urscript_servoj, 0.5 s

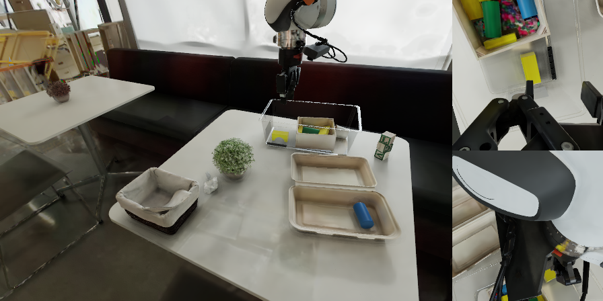R joints -13 35 -13 -87 13 117 -36, 638 -264 180, -3 8 -100, -8 99 8, 56. Camera 270 464 523, 56 -61 -56, -77 -64 -8
servoj([-0.2288, 0.6090, -0.2326, -1.5136, 0.2232, 2.0501, -0.6296])
rq_move(93)

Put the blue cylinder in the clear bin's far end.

servoj([-0.0332, 0.1569, -0.3118, -2.3388, 0.1592, 2.4649, -0.1003])
rq_move(92)
